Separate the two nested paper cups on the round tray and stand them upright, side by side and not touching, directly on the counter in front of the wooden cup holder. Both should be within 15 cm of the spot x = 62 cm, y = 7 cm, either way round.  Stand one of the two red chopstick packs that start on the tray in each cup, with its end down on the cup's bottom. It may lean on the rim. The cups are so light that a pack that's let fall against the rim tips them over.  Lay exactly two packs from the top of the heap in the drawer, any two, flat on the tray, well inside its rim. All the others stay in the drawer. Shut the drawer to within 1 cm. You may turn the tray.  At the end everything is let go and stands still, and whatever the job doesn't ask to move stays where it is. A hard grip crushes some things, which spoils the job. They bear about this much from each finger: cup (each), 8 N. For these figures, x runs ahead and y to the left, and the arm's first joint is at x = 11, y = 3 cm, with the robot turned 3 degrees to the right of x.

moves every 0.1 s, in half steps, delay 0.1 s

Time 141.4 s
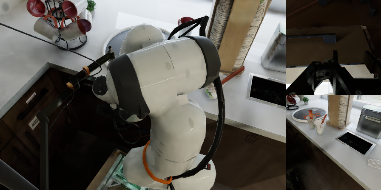C551 R481719414519587546411496545050e511577324

hold
hold
hold
hold
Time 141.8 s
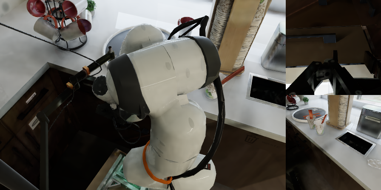C551 R481719414519587546411496545050e511577324

done
